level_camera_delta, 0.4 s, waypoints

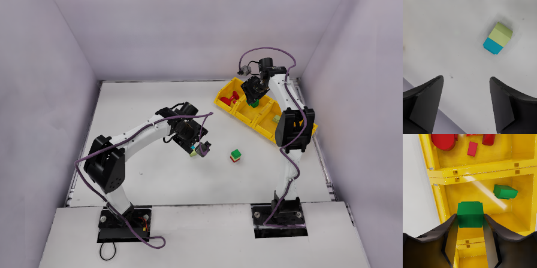R 237 822 689, -30 87 40, 74 -5 67, 31. L -44 822 484, 38 91 16, -62 38 -68, 63. Camera 947, 0 86 51, 100 0 0

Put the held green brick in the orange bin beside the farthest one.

R507577506494498495469 L512540458507539558501
